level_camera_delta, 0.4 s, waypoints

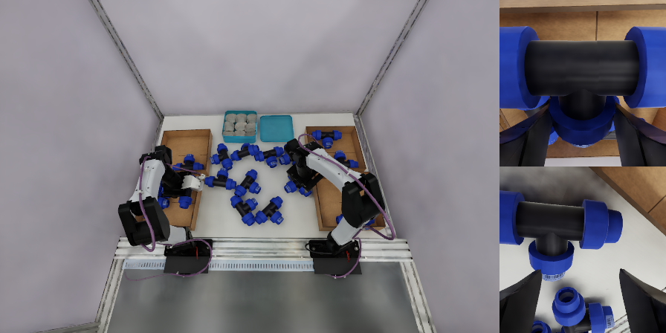R 181 892 413, 24 97 10, 62 -8 -78, 76. L -357 875 387, 17 98 -3, -8 -1 -100, 55. Camera 981, -4 87 49, 100 5 0

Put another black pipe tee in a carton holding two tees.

R472499510501511511501 L490500507503500501459
